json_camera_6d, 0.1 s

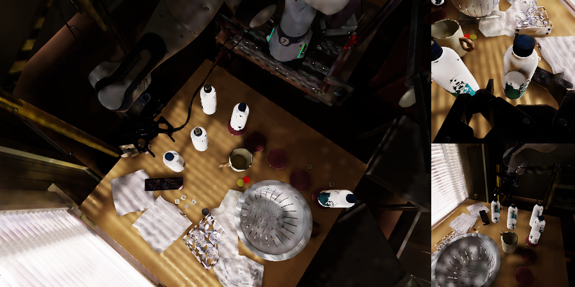R -193 20 863, 49 72 50, -77 62 -14, 88. Camera 1009, -1 -23 -97
{"arm": {"position": [-0.193, 0.020, 0.863], "rotation": [0.410, 0.318, -0.855, -0.770, 0.622, -0.138], "gripper": 0.088}}

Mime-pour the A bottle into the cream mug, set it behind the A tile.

{"arm": {"position": [-0.170, 0.054, 0.873], "rotation": [0.422, 0.319, -0.849, -0.767, 0.624, -0.147], "gripper": 0.088}}
